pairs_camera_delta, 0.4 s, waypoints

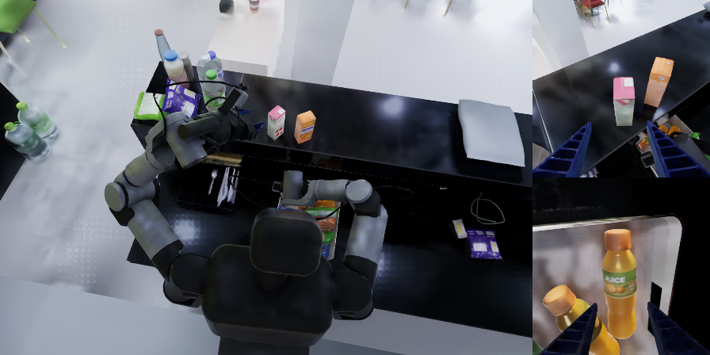R 153 59 1398, 15 6 99, 21 -98 3, 55. L -34 -179 958, 59 -35 72, 73 62 -30, 60. Camera 1352, 2 -46 -89

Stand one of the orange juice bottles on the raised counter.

R: position x=+6 y=+5 z=+49 rotation rx=-0.3 ry=+0.5 rz=-0.5 grip=-2 | L: position x=+0 y=+0 z=+0 rotation rx=+0.1 ry=+0.0 rz=+0.0 grip=+1
